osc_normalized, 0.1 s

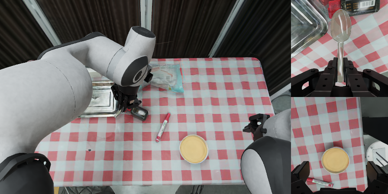R 327 -241 297, -1 1 -100, -100 0 1, 85. L 441 164 145, -40 20 -90, -46 -89 0, 8. Camera 201 36 882, 37 6 -93, 15 -99 0

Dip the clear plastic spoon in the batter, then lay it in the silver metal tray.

[0.000, 0.000, 0.000, 0.000, 0.000, 0.000, -1.00, 0.040, 0.078, -0.012, -0.024, -0.035, -0.012, 1.00]
